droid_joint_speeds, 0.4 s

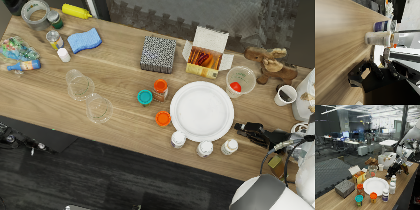R joints -29 55 -6 -95 62 106 -63, 558 -138 40, 19 83 -52, 14 50 86, 28. Camera 259 62 1082, 28 8 -96, 26 -97 0

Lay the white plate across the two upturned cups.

[0.04, -0.03, 0.03, -0.06, 0.04, 0.06, 0.00, 0.65]
